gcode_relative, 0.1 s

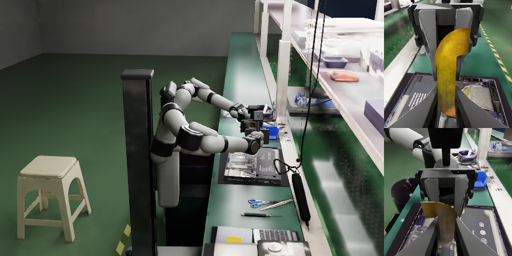R 414 3 176, 0 99 -14, 100 -1 -1, 17. L 414 21 152, 0 -98 -18, -100 0 0, 18. Base. Camera 156 -1741 832, -1 94 -34, 100 1 0

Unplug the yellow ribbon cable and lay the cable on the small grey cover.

T1 G91 G1 X0.0 Y0.0 Z0.0 A0.0 B0.0 C0.0 S12.2
T2 G91 G1 X0.5 Y0.5 Z-0.7 A0.0 B0.0 C0.0 S13.4
